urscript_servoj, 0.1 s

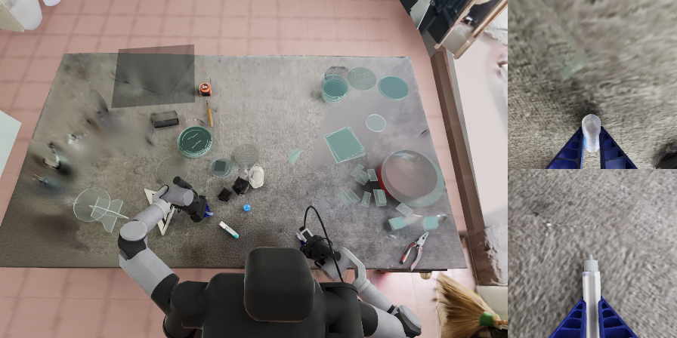R joints 14 -56 23 -132 -32 48 -87, 253 -200 12, 45 36 -81, 63 -78 0, 12. L joints -63 67 -82 -78 110 53 -7, 374 253 12, -4 -28 -96, 99 -14 0, 15. Camera 77 31 1325, 38 0 -93, 1 -100 0
servoj([0.2442, -0.9721, 0.4099, -2.3090, -0.5543, 0.8421, -1.5151]) # right
rq_move(226) # right
servoj([-1.0994, 1.1667, -1.4237, -1.3625, 1.9230, 0.9200, -0.1275]) # left
rq_move(218) # left

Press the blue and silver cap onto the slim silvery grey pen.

servoj([0.2319, -1.0068, 0.3844, -2.3569, -0.6160, 0.8812, -1.4958]) # right
rq_move(255) # right
servoj([-1.1260, 1.1953, -1.4186, -1.4139, 1.9212, 0.9386, -0.1402]) # left
rq_move(255) # left
